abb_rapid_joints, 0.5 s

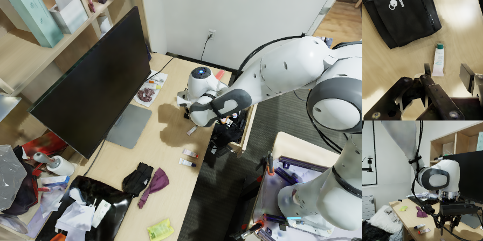R joints -20 22 5 -127 -3 149 -83, 533 -143 81, 0 0 -100, -94 33 0, 45. Camera 365 322 921, 24 -45 -86, -88 -47 0
MoveAbsJ [-20.5,21.7,5.3,-126.7,-2.7,149.1,-83.0], vmax, fine, tool0;
g_MoveTo 45.2;

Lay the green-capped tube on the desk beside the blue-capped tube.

MoveAbsJ [-19.7,27.2,4.8,-124.7,-3.5,152.6,-81.7], vmax, fine, tool0;
g_MoveTo 41.2;
